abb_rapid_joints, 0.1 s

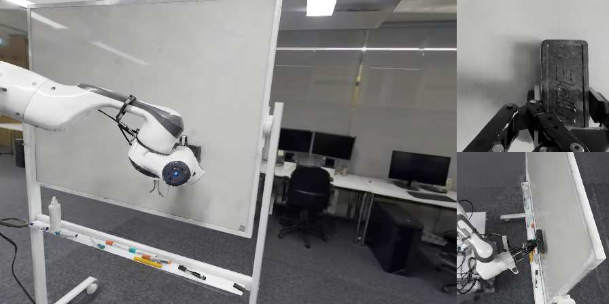R joints -27 -1 -22 -116 96 103 -25, 580 -286 523, 89 46 -2, 2 0 100, 50. Camera -188 -732 699, 93 32 -19, 34 -94 10
MoveAbsJ [-26.5,-1.3,-21.5,-116.3,96.1,103.4,-24.7], vmax, fine, tool0;
g_MoveTo 50.4;

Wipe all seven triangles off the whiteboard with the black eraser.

MoveAbsJ [-26.9,-1.8,-21.9,-117.4,95.5,102.6,-25.2], vmax, fine, tool0;
g_MoveTo 9.8;
